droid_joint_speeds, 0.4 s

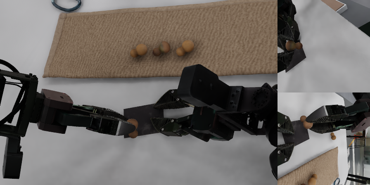R joints -19 -23 46 -80 -10 3 43, 396 89 10, 13 90 -41, 99 -14 0, 20. L joints -47 62 -69 -102 -90 -46 10, 365 133 38, 8 -67 -74, 49 67 -56, 23. Camera 149 -211 710, 35 41 -84, 14 -91 -39

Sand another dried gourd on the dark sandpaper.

[0.00, 0.00, 0.00, 0.00, 0.00, 0.00, 0.00, 0.80, 0.10, 0.13, -0.12, -0.14, -0.80, 0.56, 0.54, 1.00]
